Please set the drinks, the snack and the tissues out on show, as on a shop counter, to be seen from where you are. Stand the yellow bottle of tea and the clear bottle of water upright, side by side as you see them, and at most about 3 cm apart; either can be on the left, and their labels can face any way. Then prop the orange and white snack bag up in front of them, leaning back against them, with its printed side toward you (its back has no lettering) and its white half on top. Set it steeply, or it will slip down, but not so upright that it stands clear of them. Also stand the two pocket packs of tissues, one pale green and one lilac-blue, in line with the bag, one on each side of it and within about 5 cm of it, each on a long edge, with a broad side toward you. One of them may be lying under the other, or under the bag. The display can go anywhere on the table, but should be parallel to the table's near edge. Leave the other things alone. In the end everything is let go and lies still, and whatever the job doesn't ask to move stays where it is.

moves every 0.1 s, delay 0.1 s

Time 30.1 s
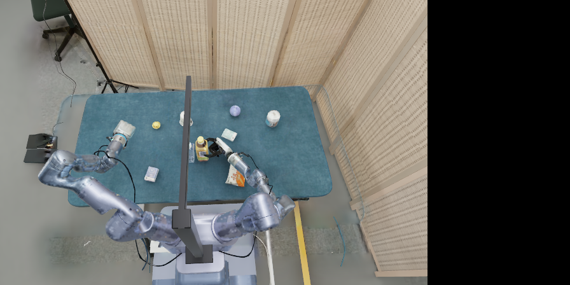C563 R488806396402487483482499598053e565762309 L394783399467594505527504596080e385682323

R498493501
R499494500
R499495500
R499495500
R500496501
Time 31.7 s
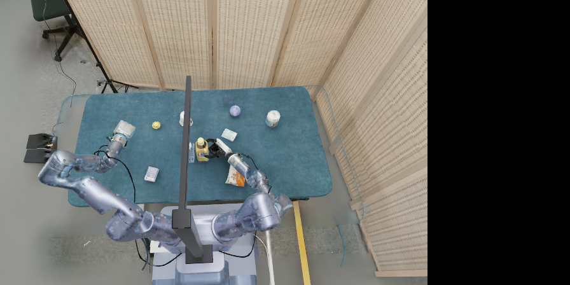C563 R488808395403485482482498598054e563762309 L394783399467594505527504596080e385682323

R498500500500500500528
R499504499499500499507
R500505499
R500505499
R500505498
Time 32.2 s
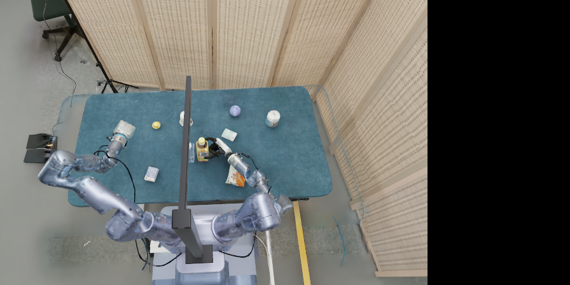C563 R488807396403484482482497598080e563762309 L394783399467594505527504596080e385682323

R500504499
R500503499
R500502499
hold
hold
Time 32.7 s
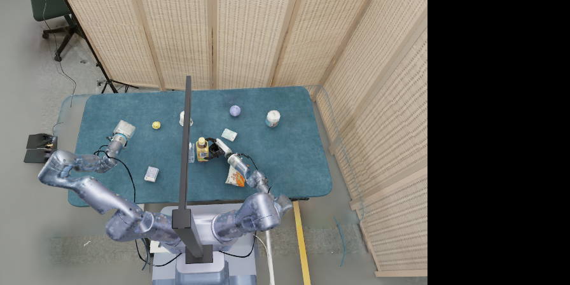C563 R488808395403484482482498598080e563762309 L394783399467594505527504596080e384682322

hold
R510498502 L508500494501506499500
R520496503 L515500488501511498500
R534493506500500498500 L526501479501518497505
R540491506499500497500 L534500474503522496505
R543486505495497489500 L543502468503526495506
R541484502490494481500 L549503465504528495506
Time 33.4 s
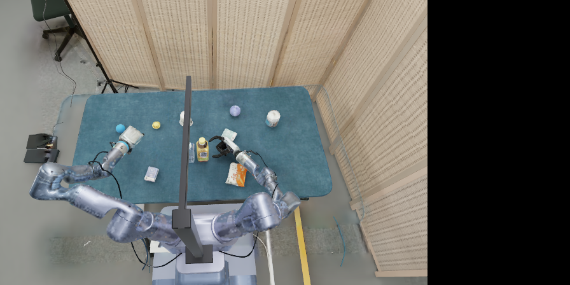C563 R500805397403487481481502598081e572754313 L407783390476596516552499585082e378686313

R546482507489493473500 L553505465505530496507
R549483511489493471500 L555507467506531496506
R551482516491494472500 L557511470508531496506
R549483515492494474500 L559514472508530496505
R539487512494495479500 L561517477507527496506
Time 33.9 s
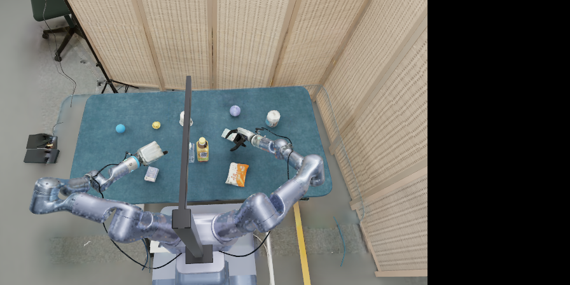C563 R523797401408524470477530593081e587715332 L435787375497595532586486548088e373697308

R530489510495496482500 L561519481507525497506
R519494505495497487500 L562521485507522498507
R512494505497497491500 L562522488507520499506
R505497501499499496500 L563522491505518500506
R501498501 L563522492505516502505
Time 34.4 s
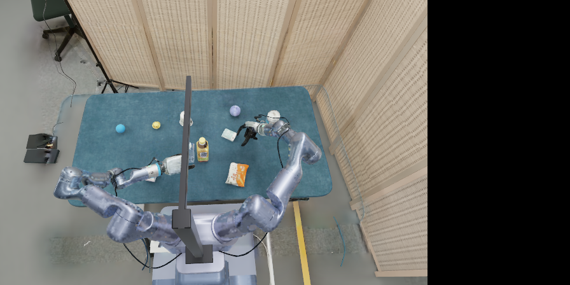C563 R534794405418543462481542589081e577695343 L466797369515590542598480509093e380713323

R500498501 L564519494505513503500e531534524
R500498502 L565517495504511504500e534534520
R500498502 L565514496504509505500
R501498501 L566513496504508505500
L565513495503506505500
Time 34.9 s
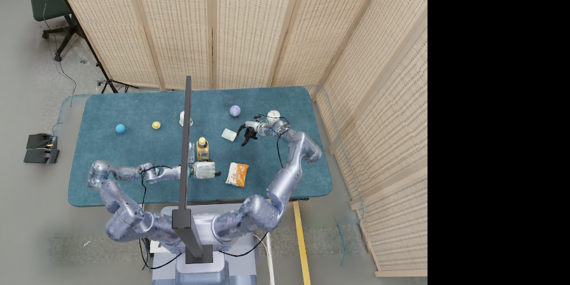C563 R534794405418544462481542589081e577695343 L498806368517587546598488487095e397729335

L564514495503505506500
L556515495501504506500
L548516496501504505500
L533519498501503504500
L524519496501503503500
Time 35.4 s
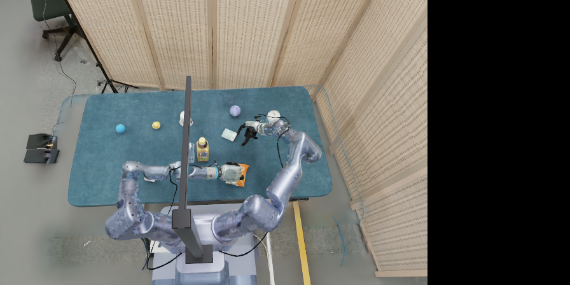C563 R535793405418544463481542589081e577694343 L525814368513587548598498478095e420741340

L512516498
L507511497
L502506499
L501502498
hold
